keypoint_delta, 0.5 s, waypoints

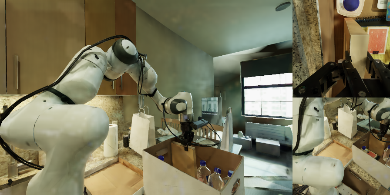R 250 313 724, 5 100 1, -77 4 -63, 24. Camera 547, 0 0 100, 100 2 0

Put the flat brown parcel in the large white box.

R505508499511498516486501495
